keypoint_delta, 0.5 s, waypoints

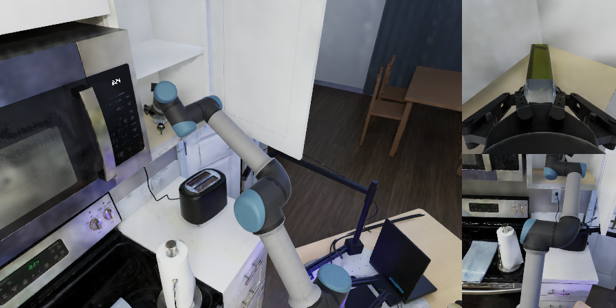R -299 583 1159, -28 66 70, 96 19 21, 54. Camera 1121, 0 56 83, 100 0 0

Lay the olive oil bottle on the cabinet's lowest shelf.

R499505502475495494526505505
